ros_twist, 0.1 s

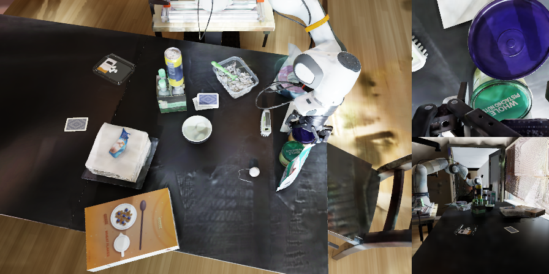R 749 310 85, 19 -10 -98, 50 86 1, 88. Camera 1186 -33 950, -46 0 -89, -1 100 0

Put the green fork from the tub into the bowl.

twist: {linear: {x: 0.010, y: -0.003, z: 0.018}, angular: {x: 0.00, y: 0.00, z: 0.00}}
gripper: {position: 0.088}
